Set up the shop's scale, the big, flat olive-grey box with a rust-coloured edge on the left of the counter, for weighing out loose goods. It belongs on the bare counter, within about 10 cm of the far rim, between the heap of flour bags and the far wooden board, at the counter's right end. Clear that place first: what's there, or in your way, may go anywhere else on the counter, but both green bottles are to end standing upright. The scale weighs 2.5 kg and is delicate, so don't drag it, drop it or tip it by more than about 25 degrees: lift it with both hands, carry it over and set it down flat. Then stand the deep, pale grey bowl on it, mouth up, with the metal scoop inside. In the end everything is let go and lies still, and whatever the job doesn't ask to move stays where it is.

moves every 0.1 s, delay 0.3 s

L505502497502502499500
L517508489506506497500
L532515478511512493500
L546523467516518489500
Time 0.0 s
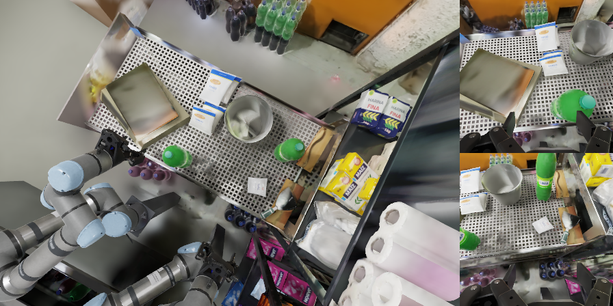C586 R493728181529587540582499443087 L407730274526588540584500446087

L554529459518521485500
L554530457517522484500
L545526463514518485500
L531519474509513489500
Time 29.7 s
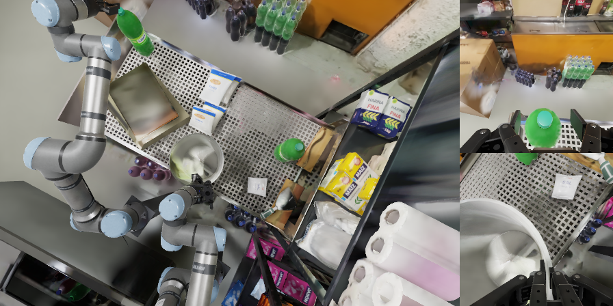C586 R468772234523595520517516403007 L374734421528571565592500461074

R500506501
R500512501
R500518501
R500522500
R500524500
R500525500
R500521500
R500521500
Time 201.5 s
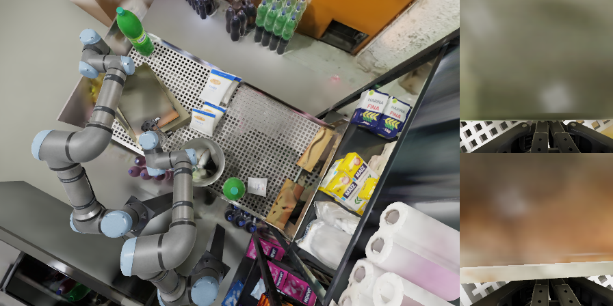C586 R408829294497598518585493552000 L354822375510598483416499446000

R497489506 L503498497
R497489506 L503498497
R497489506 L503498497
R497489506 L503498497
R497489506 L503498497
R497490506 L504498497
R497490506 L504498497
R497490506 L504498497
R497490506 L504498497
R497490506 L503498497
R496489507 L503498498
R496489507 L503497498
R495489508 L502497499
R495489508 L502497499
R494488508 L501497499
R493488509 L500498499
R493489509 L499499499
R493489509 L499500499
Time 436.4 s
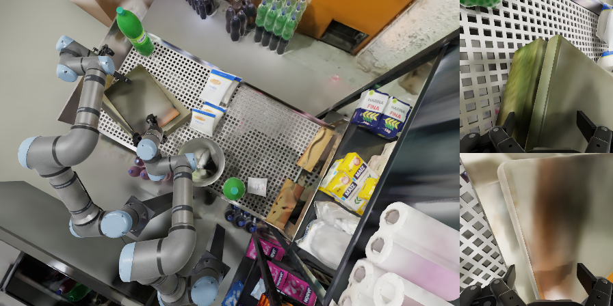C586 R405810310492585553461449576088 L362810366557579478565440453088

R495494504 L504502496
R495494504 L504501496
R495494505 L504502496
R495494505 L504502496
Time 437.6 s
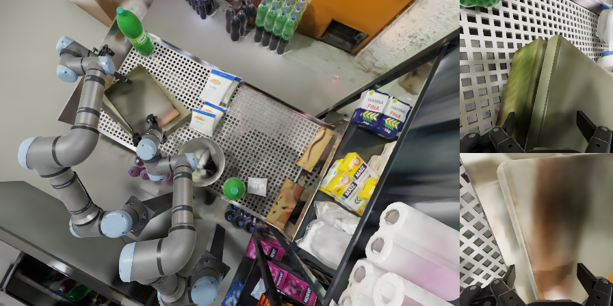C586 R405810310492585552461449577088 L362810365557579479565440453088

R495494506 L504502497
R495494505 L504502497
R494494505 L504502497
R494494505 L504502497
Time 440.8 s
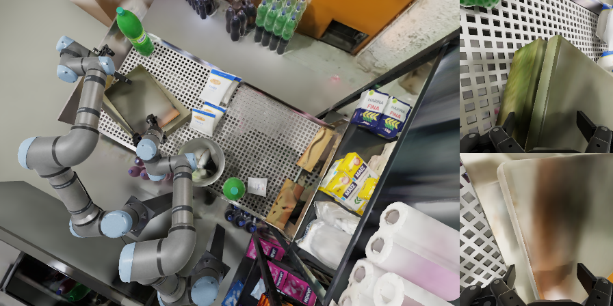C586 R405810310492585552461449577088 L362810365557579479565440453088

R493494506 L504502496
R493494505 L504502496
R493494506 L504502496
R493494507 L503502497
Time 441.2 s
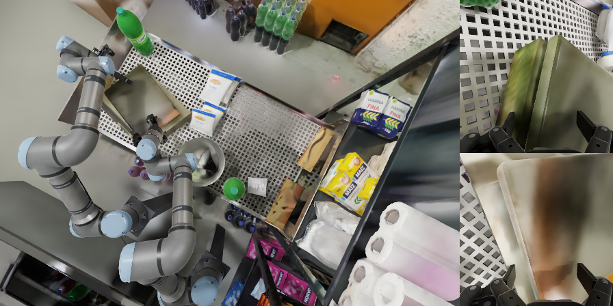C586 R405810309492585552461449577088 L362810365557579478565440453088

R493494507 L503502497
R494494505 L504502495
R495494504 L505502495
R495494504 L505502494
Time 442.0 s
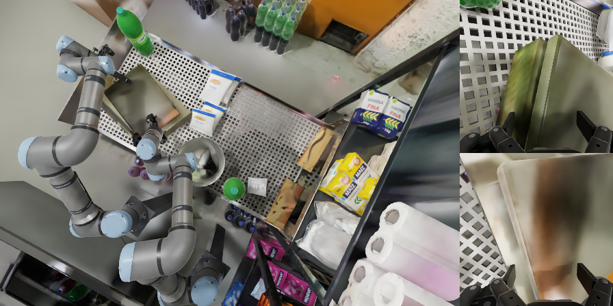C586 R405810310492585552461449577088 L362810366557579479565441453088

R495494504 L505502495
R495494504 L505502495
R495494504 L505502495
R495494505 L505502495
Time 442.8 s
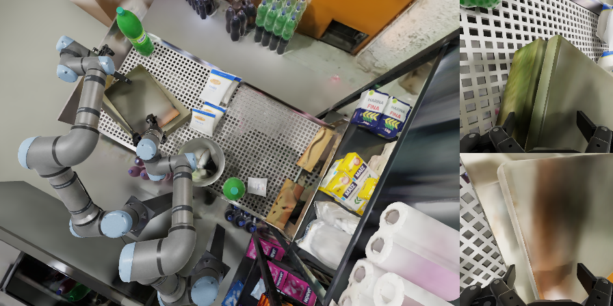C586 R405810310492585552461449577088 L362810366557579479565440453088

R494494505 L504502496
R494494505 L504502496
R494494505 L504502496
R494494506 L504502496
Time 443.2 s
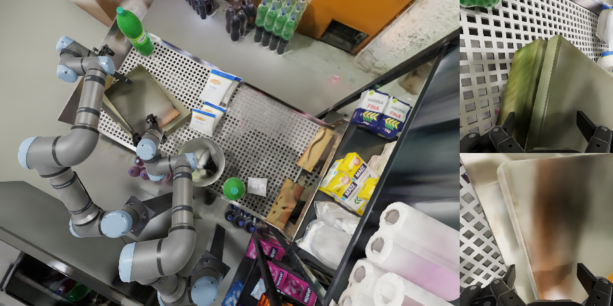C586 R405810310492585552461449577088 L362810365557579479565440453088

R494494506 L504502496
R494494506 L504502496
R494494506 L504502496
R494494506 L504502496
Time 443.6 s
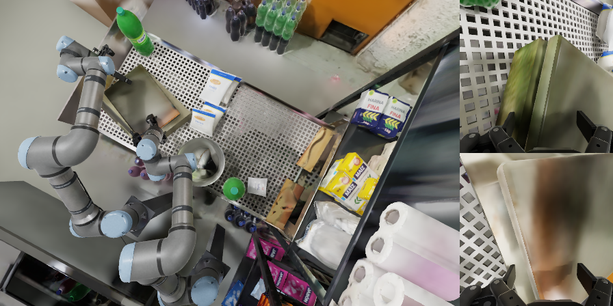C586 R405810309492585552461449577088 L362810365557579478565440453088

R494494506 L504502496
R494494505 L504502496
R493494506 L504502496
R494494507 L504502496
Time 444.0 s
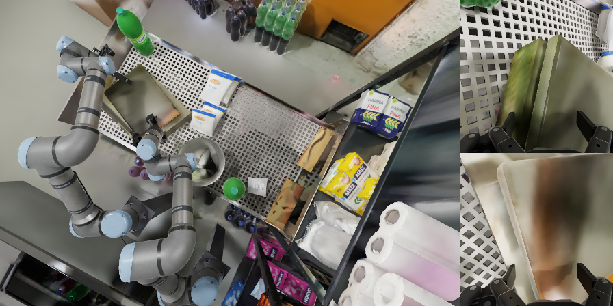C586 R405810309492585552461449577088 L362810365557579478565440453088

R494494506 L504502496
R494494506 L504502496
R493494506 L503502496
R494494506 L504502496
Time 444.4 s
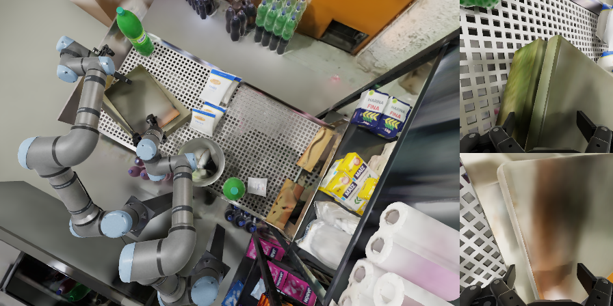C586 R405810309492585552461449577088 L362810365557579479565440453088

R494494505 L504502496
R493494506 L504502496
R493494506 L504502496
R494494505 L504502496
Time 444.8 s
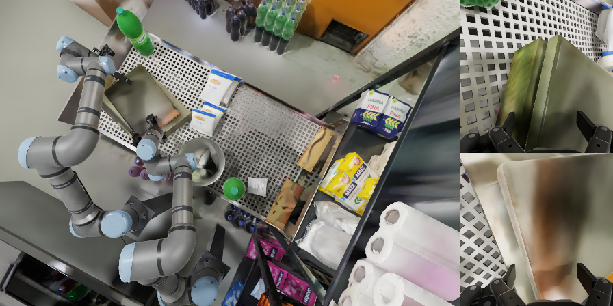C586 R405810309492585552461449577088 L362810365557579478565440453088

R494494505 L504502496
R493494505 L504502496
R493494506 L504502496
R493494506 L504502496
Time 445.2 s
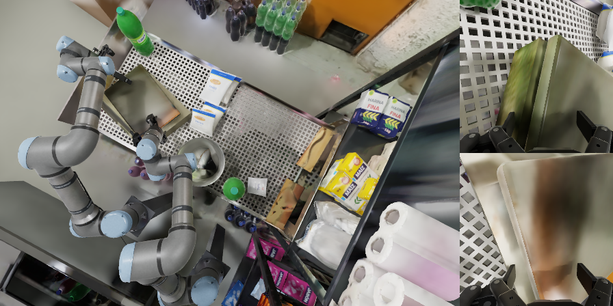C586 R405810310492585552461449577088 L362810365557579479565440453088

R493494505 L504502496
R493494506 L504502496
R493494506 L503502496
R493494506 L503502496
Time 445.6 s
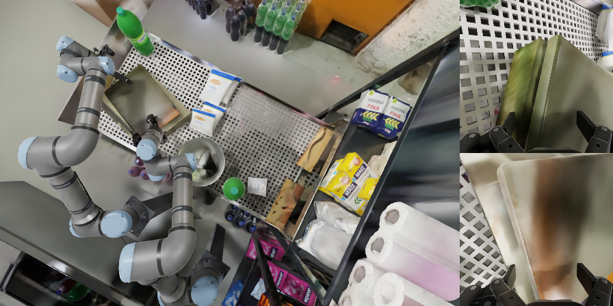C586 R405810309492585552461449577088 L363810365557579478565440453088

R493494505 L503502496
R493494506 L503502496
R493494506 L503502497
R493494506 L503502497
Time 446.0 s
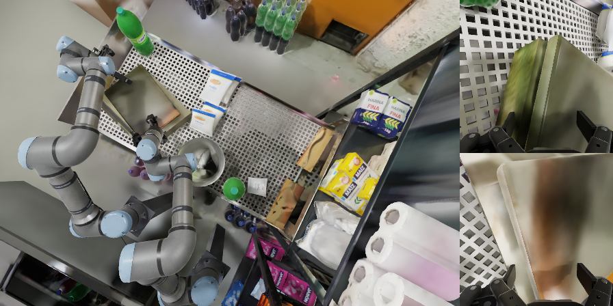C586 R405810309492585552461449577088 L363810365557579478565440453088

R493494506 L503502497
R493494506 L503502497
R493494506 L503502497
R493494506 L503502496
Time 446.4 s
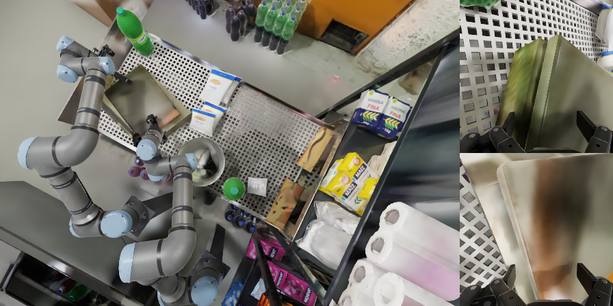C586 R405810309492585552461449577088 L363810365557579478565440453088

R493494506 L503502497
R493494507 L503502497
R493494506 L503502496
R493494505 L503502496
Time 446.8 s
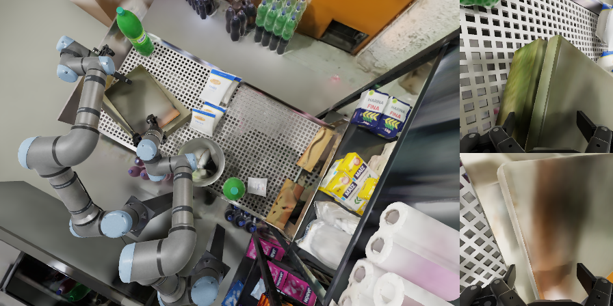C586 R405810309492585552461449577088 L363810365557579478565440453088

R493494505 L503502496
R493494506 L503502496
R493495505 L503502496
R493495505 L503501497
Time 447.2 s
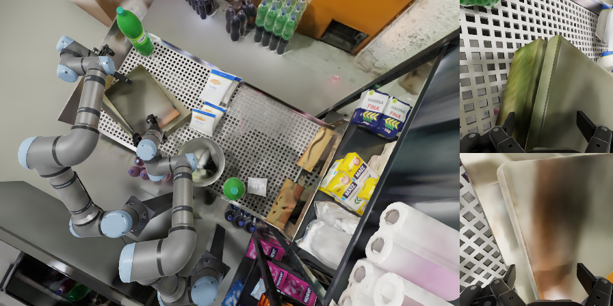C586 R405810309492585552461449577088 L363810365557579478565440453088

R494495505 L502501497
R494495505 L502501497
R500500500500500500500 L500500500500500500500
hold
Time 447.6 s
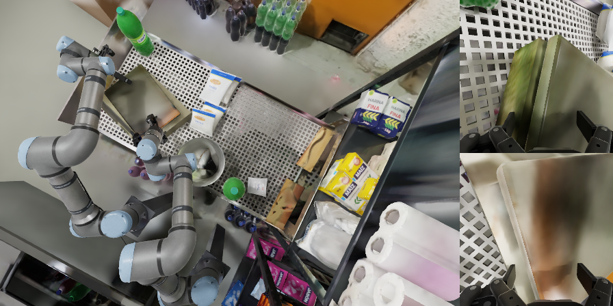C586 R405810310492585552461449577088 L363810365557579479565440453088

R497497503 L504502497
R497497503 L504502497
R497497503 L504501497
R497497502 L504501497
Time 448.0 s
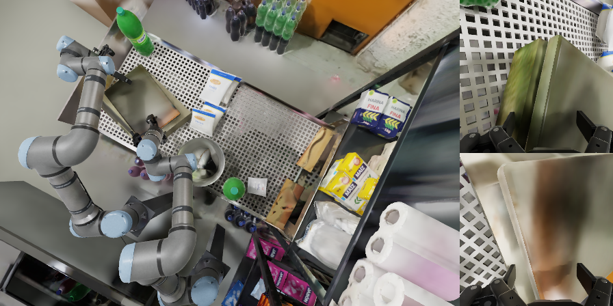C586 R405810309492585552461449577087 L363810365557579478565440453088

R497497502 L503501497
R497497502 L503501497
R497497502 L503501498
R497496502 L503501498
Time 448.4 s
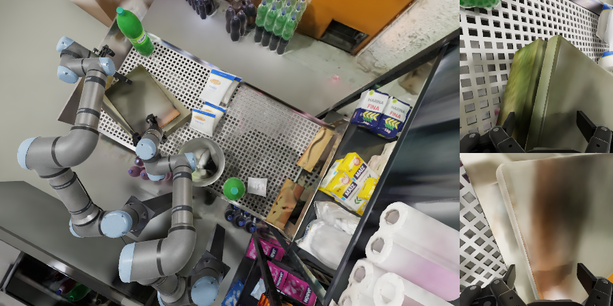C586 R405810309493585552461450577088 L363811365557580480565441453088

R498496501 L502500499
R499495500 L502500500
R499495499 L501499500
R499495499
R499495500
R499495500
R499495500
R499495500
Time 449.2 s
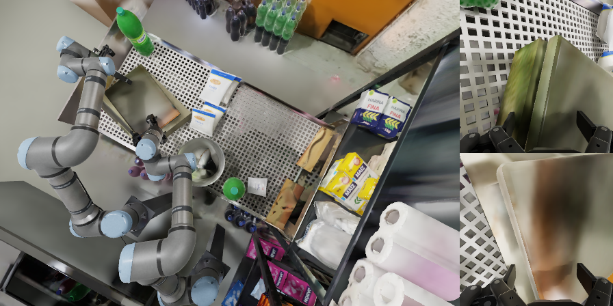C586 R405810309493585552461450577087 L363810365557579479565441453088

R499495500
R499495500
R499496501
R499496501
R499496501
R499496501
R499496501
R499496501
R499496501
R500496500 L499501501
R501495499 L499500502
R501495498 L498500503
R502495498 L498500503
R502495497 L497501504
R503497497 L496501504
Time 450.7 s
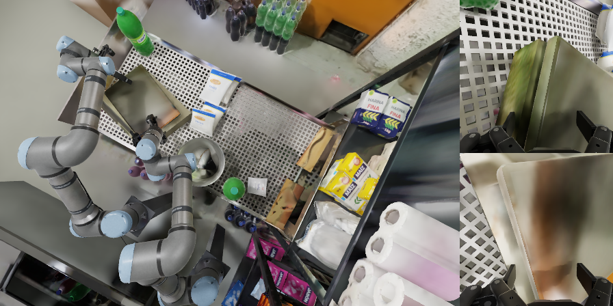C586 R405810309492585552461450577087 L363810365557579479565440453088

R503497496 L496501504
R503497497 L496502503
R502497498 L496502502
R502497498 L497502501
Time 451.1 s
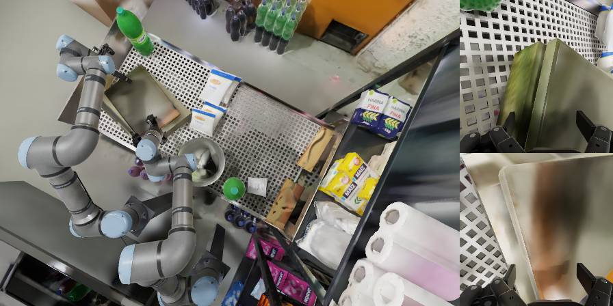C586 R406809309492585552461449577087 L363809366557579479565440453087

R501497499 L497502501
R501498499 L497503500
L497502500
L498502500
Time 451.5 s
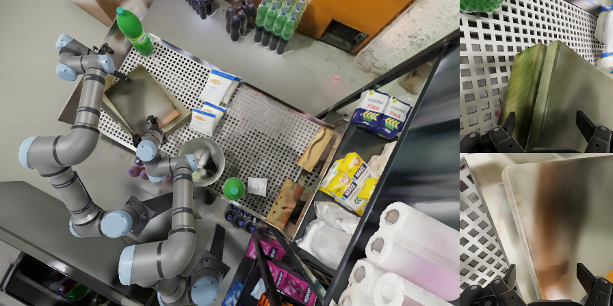C586 R406809308492585552461449577087 L363809367557579479565440453087

hold
hold
hold
hold
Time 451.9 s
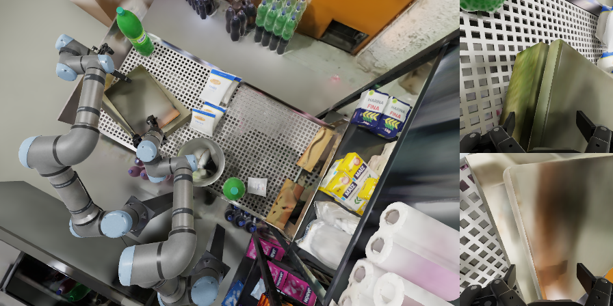C586 R406808308492585552461449577087 L362810367557579479565440453087

hold
R500501501
R500502501501500501500
R500503501 L501500499
R500504501502499501500
R500506500 L501500498499500500500
R500507500502499501500 L501499498
R500506500 L501498499
R500505500 L501498499
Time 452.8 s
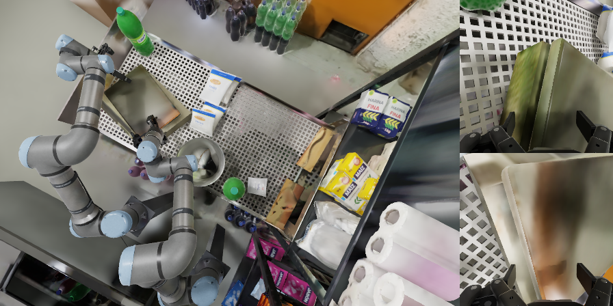C586 R406808308491584553461448576087 L362810367557579478565440453087

R500504500
R500504500
R500503500
R500502500
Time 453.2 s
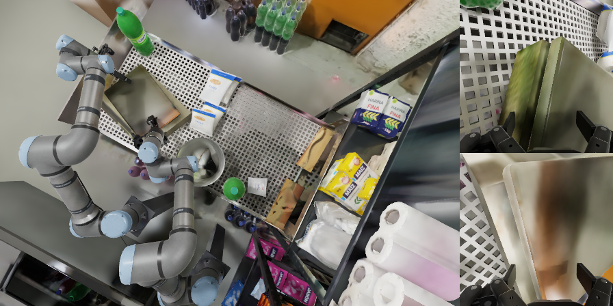C586 R406809308490583555461446575087 L362810366557579478565440454087

hold
hold
hold
hold
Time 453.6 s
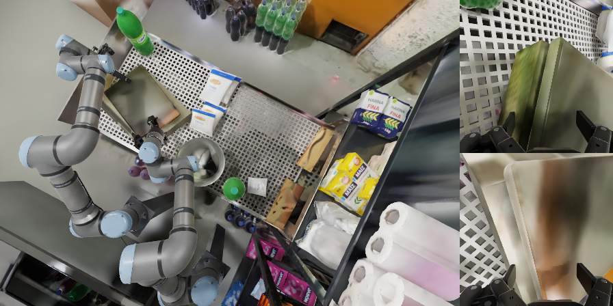C586 R406810308490583555461446575087 L362810366557579478565440454087

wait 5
R500500501 L500501499
R499501501 L501502498
R499502502 L501503498
R499502502 L501502498
R499502501 L501501499
R499502501 L501501499
hold
hold
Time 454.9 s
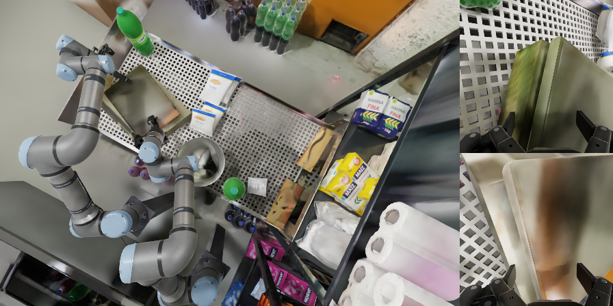C586 R406810309490583555461446575087 L362810366557579478565440454087

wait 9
L501500499
R500499500
R499500500
R499499501 L501500499
L501500499
R499499501 L501500499
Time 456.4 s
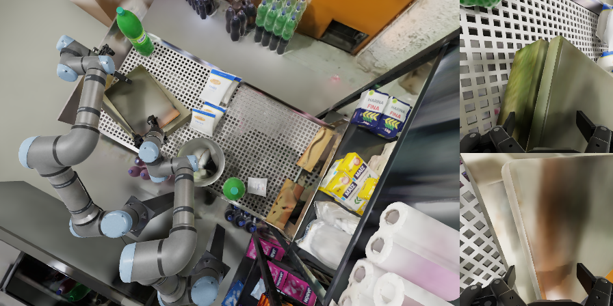C586 R406810309490583555461446575087 L362810366557579478565440454087

R499499501 L501500499
L501500499
R498499501
R498499501 L502500499
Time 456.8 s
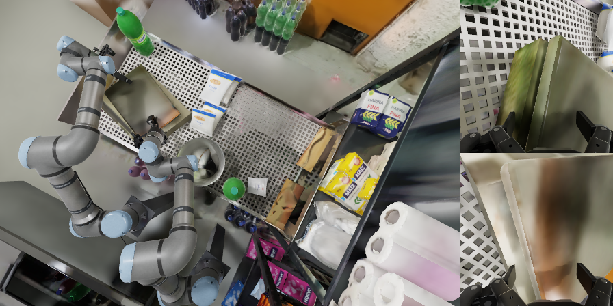C586 R406810309490583555461446575087 L363810365557579478565440454087

R498499501 L502500499
R498499501 L502500499
R498499501 L502500499
R498499501 L502500499
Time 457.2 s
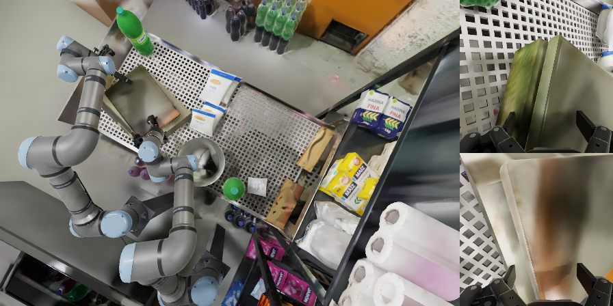C586 R406810309490583554461447575087 L363810365557579478565440453087

R498499501 L502500499
R498499501
R498499501
R498499501
R498499501
R498499501
R498498501
R498499501
R498499501
R498499501
R498498501 L502500499
R498497501 L502500499
R498497501 L502500499
R498497502 L503500499
R497496502 L503499499
R497496502 L503499499
R497495503 L503499499
R497494503 L503499499
R497494503 L503499499
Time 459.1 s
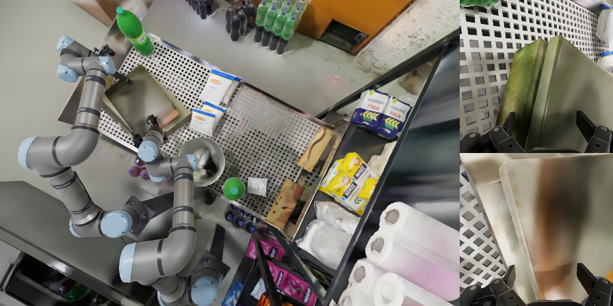C586 R406810309491584554461447575088 L363810365557579478565440453088

R497494503 L503499498
R497494503 L503499498
R497495502 L503499498
R497495502 L503499498
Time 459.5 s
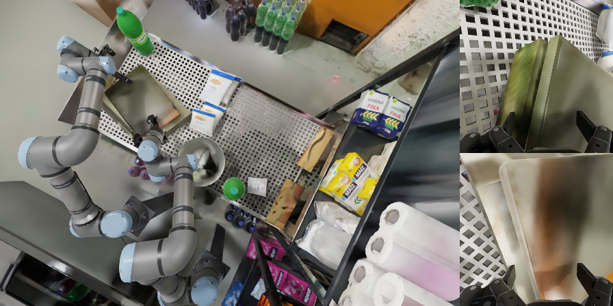C586 R406810309491584554461448576088 L363810365557579478565440453088

R497495502 L503499498
R497495502 L503499498
R497495502 L503499499
R497495502 L503499499
R497495502 L503499499
R497495502 L503499499
R497495502 L503499499
R497495502 L503499498
R497494503 L503499498
R497493503 L503499498
R496493503 L503498498
R496492503 L504498499
R496492503 L504498499
R496491503 L504497499
R496491503 L504497499
R496491504 L504497498
R496491504 L504497498
R496491504 L504498498
R496491503 L504498498
R496491503 L504498498
R496491503 L504498498
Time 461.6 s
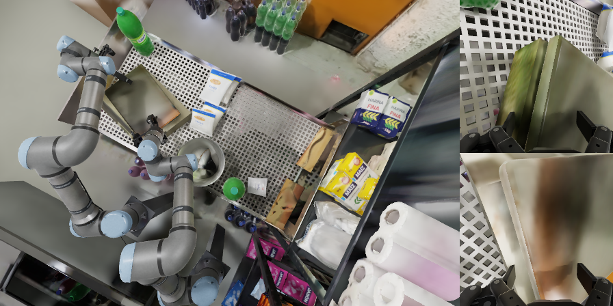C586 R406810309491584553461448576088 L363810366557579479565441453088

R497491503 L504499497
R497491503 L503499497
R497491503 L503499497
R497491503 L503499497
R497491503 L503498498
R497491503 L503498498
R497491504 L503499498
R497492503 L504499497
R497492503 L503499497
R497491503 L503499497
R497491503 L503498498
R497490503 L504497498
R496489504 L504496498
R497489504 L504496498
R497488504 L504495498
R497488504 L504495498
R497488504 L504495498
R497488504 L504496498
R497489503 L504497498
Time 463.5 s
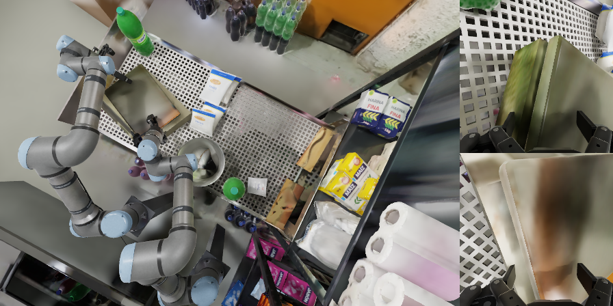C586 R406810309491584553461448576088 L363809366557579479565441453088

R497490503 L504497497
R497490503 L504497497
R497490503 L503498497
R497490503 L503498497
R497490503 L503499497
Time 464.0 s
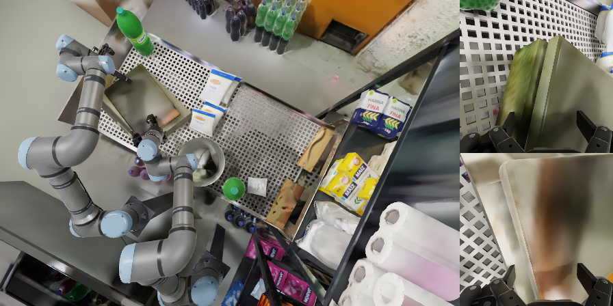C586 R405809309491584553461448576088 L363809366557579479565441453088

R497490503 L503499497
R497491503 L503499497
R497491504 L504499497
R497492504 L504499498
R497492504 L503499498
R497492504 L503499498
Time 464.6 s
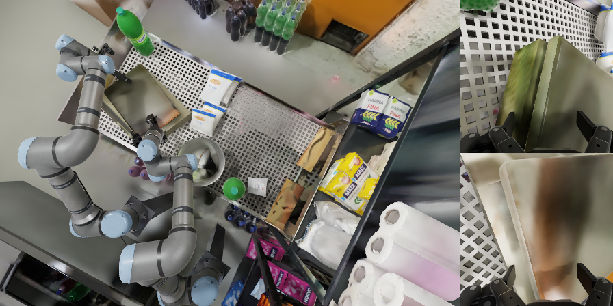C586 R406809309491584553461448576088 L363809366557579478565441453088

R497491504 L503498498
R497491504 L503499498
R497491504 L503499498
R497492504 L503499498
R497492503 L503499498
R497492504 L504499498
R497492504 L503499498
R497491504 L502499497
R497491504 L500498496
R498491505 L499498495
R498491505 L497498494
R498491506 L496497493
R498490506 L495497493
R498490506 L495496493
R498491506 L496497493
R498491506 L496497493
R498491506 L495497493
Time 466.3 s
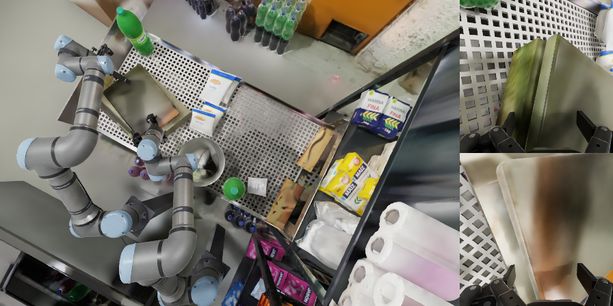C586 R406808310491584553461448576088 L362808365557579478565441453088

R499491506 L496497493
R499492505 L496497492
R499493505 L497498492
R500493504 L497498491
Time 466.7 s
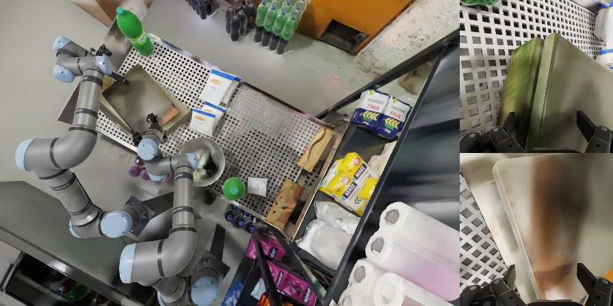C586 R406808310491584553461448576088 L360808364557579478565441453088

R499494504 L499498493
R499494504 L499498493
R499494504 L500498493
R499494504 L500498493
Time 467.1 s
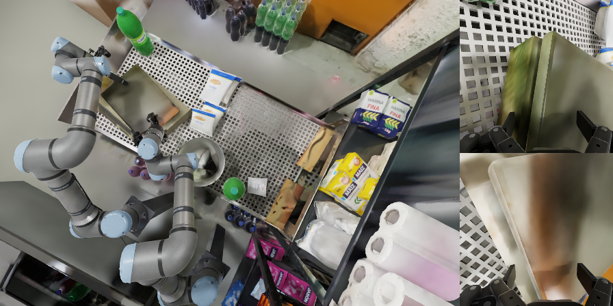C586 R407807311491584553461448576088 L359808362557579478565440453088

R499494503 L500498493
R499494503 L501498493
R499494503 L501498493
R499494503 L501498494
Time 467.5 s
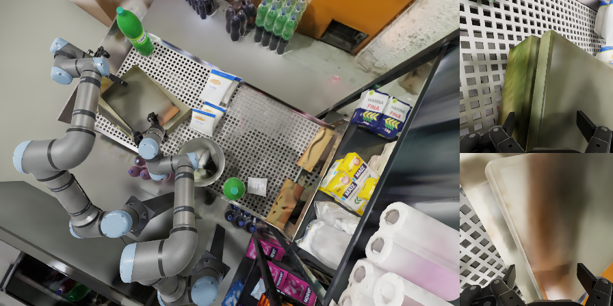C586 R408807311491584554461448576088 L358808361557579478565440453088

R499494503 L501498494
R498494503 L501498494
R498494503 L501498494
R498494503 L501497494
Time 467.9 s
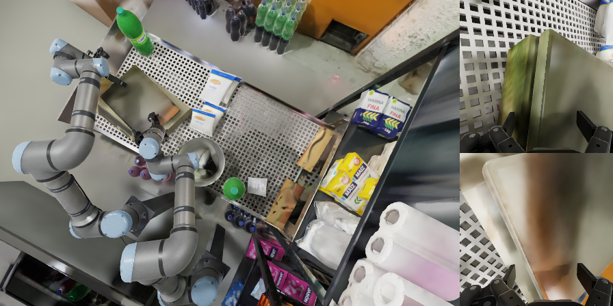C586 R408807311491584553461448576088 L357808360557579478565440453088

R498494503 L501497494
R499494503 L501498494
R499494503 L501498493
R499494503 L502498493
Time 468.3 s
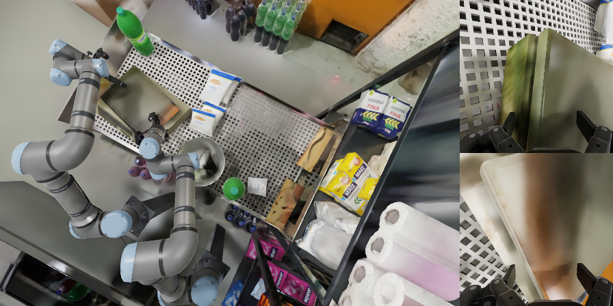C586 R409807312491584553461448576088 L357808360557579478565440453088

R498494503 L502498495
R497494502 L503498496
R497494502 L503498496
R496494502 L503498497
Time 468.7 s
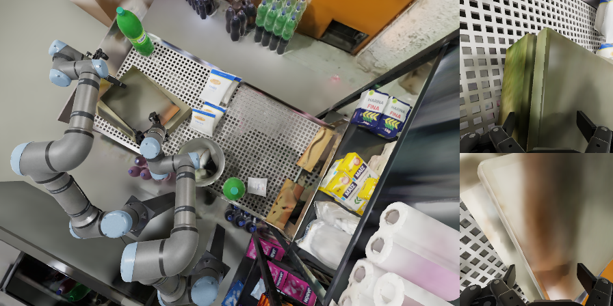C586 R409807312491584553461448576088 L357808359557579478565440453088

R496494502 L503498497
R496494502 L503497497
R496494502 L503497497
R496494502 L503497497
R496494502 L503498497
R496494502 L503498497
R496494502 L503498497
R496494502 L503498497
R496494502 L503498497
R496494502 L504498497
R496494502 L504498497
R496494502 L503498496
R497493503 L503498494
R498493503 L502498492
R499493503 L501497491
R499493504 L500497490
R500492504 L500496489
R499492504 L500496490
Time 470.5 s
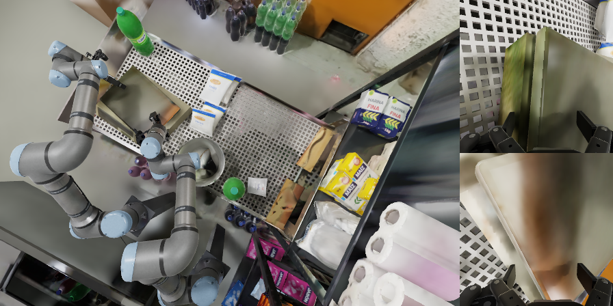C586 R410807312491584553461448576088 L356808358557579478565441453088

R499492504 L500497490
R498492504 L501497492
R498492504 L501497492
R498492504 L502497492
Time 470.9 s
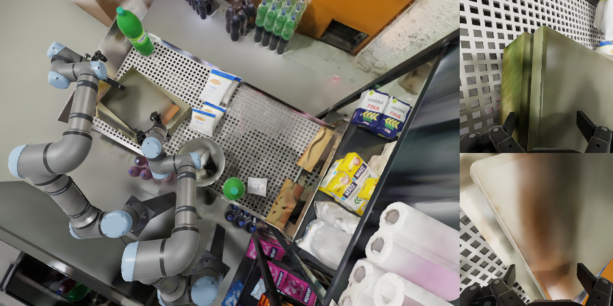C586 R411807312491584553461448576088 L355808356557579478565440453088

R497491504 L502498493
R497492504 L502498493
R497492504 L502498493
R497492504 L502497493
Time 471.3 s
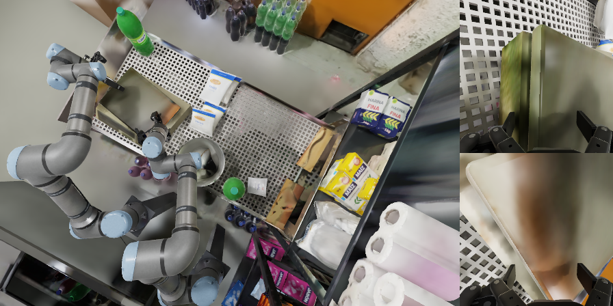C586 R411807312491584553461448576088 L355807355557579478565441453088

R497492504 L502497493
R497492504 L502497493
R497492504 L502497493
R498493505 L502497493
